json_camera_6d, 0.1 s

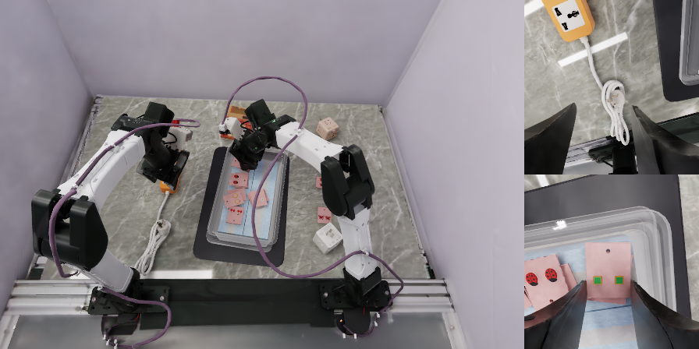R -57 -46 1032, -60 27 75, 30 -80 53, 43. L -270 17 895, 3 33 94, 92 36 -16, 57. Camera 933, 7 -53 -84
{"right": {"position": [-0.057, -0.046, 1.032], "rotation": [-0.740, -0.543, -0.397, 0.302, -0.795, 0.526], "gripper": 0.043}, "left": {"position": [-0.270, 0.017, 0.895], "rotation": [0.391, -0.874, 0.288, 0.920, 0.360, -0.157], "gripper": 0.057}}

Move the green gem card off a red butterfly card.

{"right": {"position": [-0.055, -0.052, 1.020], "rotation": [-0.732, -0.541, -0.414, 0.302, -0.803, 0.514], "gripper": 0.039}, "left": {"position": [-0.270, 0.017, 0.895], "rotation": [0.391, -0.874, 0.288, 0.920, 0.360, -0.157], "gripper": 0.056}}
